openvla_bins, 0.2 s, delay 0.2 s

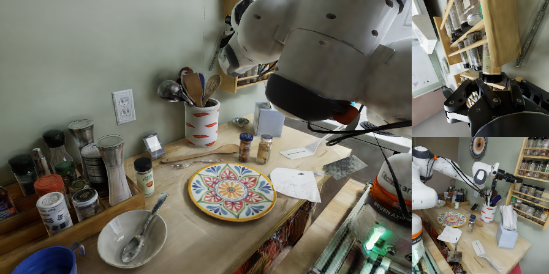R 149 -443 903, 13 -35 93, -95 -30 2, 51. Camera 467, 3 -89 -46

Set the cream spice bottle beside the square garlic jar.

129 129 126 134 126 133 32
